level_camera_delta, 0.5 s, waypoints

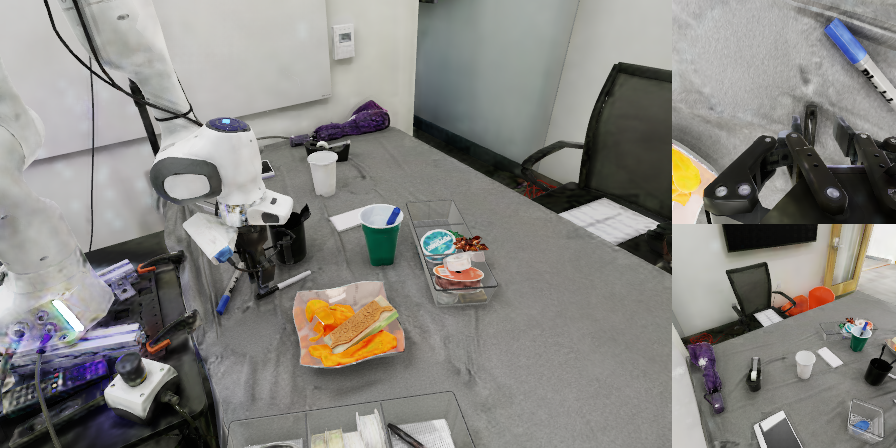R -197 561 627, -3 100 -1, -59 -1 81, 34. Camera 606, -3 56 83, 100 6 0

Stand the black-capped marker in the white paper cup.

R508500506501500498501
